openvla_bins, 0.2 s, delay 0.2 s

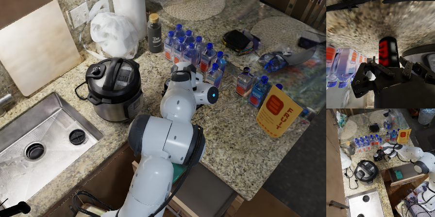R 34 -99 1516, -45 -15 88, -81 49 -33, 87. Camera 1422, -1 -56 -83

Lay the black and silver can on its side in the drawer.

128 128 128 128 128 128 137
